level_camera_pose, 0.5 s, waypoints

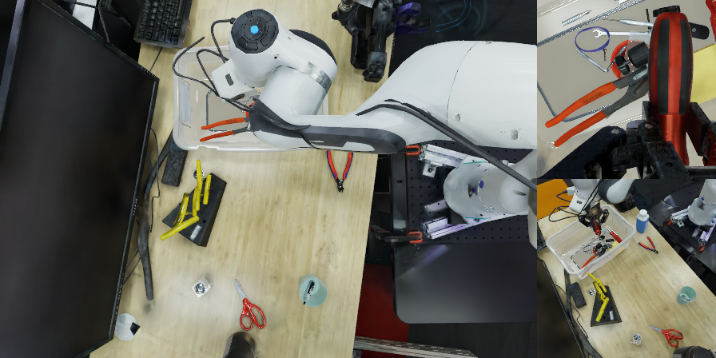R -22 836 239, -1 100 0, 93 1 -38, 27. Camera 1029, -1 100 5, 100 1 0
R495709310499600500593501462027

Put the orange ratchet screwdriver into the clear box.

R490737316500600500588500452000
